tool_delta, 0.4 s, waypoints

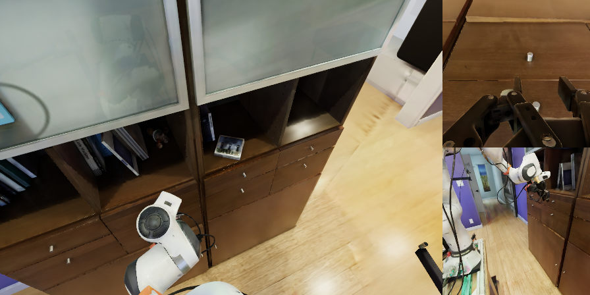R -207 814 370, -18 90 39, -91 0 -42, 45. Camera 1123, 0 74 67, 100 0 0

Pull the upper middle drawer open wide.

R477508512500495500501
